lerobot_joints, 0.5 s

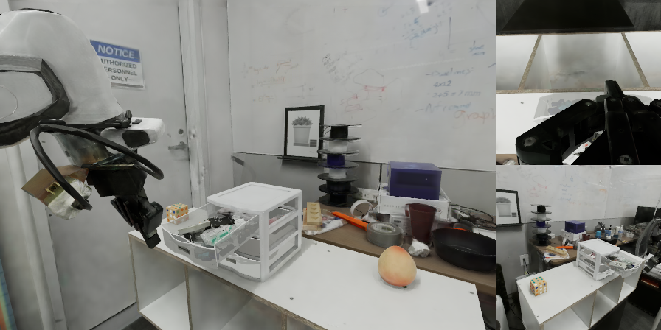R joints 1 -10 -3 -167 -3 176 1, 421 -4 166, 31 1 -95, -1 100 0, 0. Camera 222 -392 366, 76 63 -18, 63 -78 -3
{"j1.pos": 1.0, "j2.pos": -9.6, "j3.pos": -2.8, "j4.pos": -167.0, "j5.pos": -3.3, "j6.pos": 176.3, "j7.pos": 0.7, "grip.pos": 0}

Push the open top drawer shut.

{"j1.pos": 0.4, "j2.pos": 2.2, "j3.pos": -3.1, "j4.pos": -162.1, "j5.pos": -3.9, "j6.pos": 184.8, "j7.pos": 0.4, "grip.pos": 0}
